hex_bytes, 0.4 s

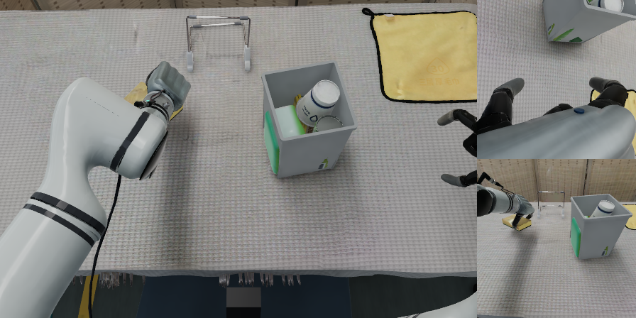R 340 638 334, -48 80 37, -3 -43 90, 80, tips 15 75 142, 10 147 155, -3 82 89, -22 83 86, -36 84 76. L -179 780 516, -37 93 7, 42 10 90, 58, tips -4 83 134, 11 133 148, 17 78 85, 32 81 77, 49 80 70. Camera 849, -1 89 45, 100 2 0

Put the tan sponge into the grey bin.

8008008008008008003018008008008008008008008008008008008008008008006B97DD385844833AC0A3A800800800800800800800800800800800800800800800
